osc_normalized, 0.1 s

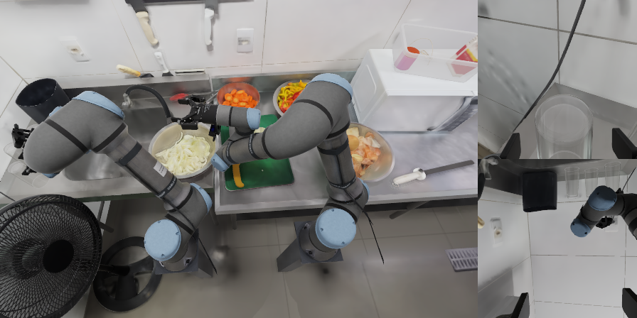R 451 250 317, 22 98 -1, -98 22 0, 88. L 349 917 139, -43 75 -50, 87 50 1, 88. Camera -169 39 978, 51 -2 -86, -6 -100 -1

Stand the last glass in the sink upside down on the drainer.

[0.000, 0.000, 0.000, 0.000, 0.000, 0.000, -1.00, 0.043, -0.076, 0.088, 0.000, 0.000, 0.000, -1.00]
